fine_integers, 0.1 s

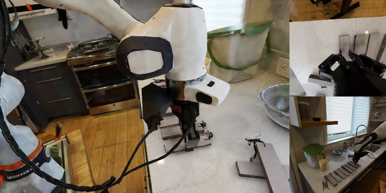R 449 -261 15, 0 0 -100, 45 89 0, 35. Camera 241 -516 369, 33 80 -49, 87 -46 -17
44874,-26124,1536,7200,30558,31,3499

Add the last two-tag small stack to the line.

44637,-26316,1731,7171,30542,-59,0
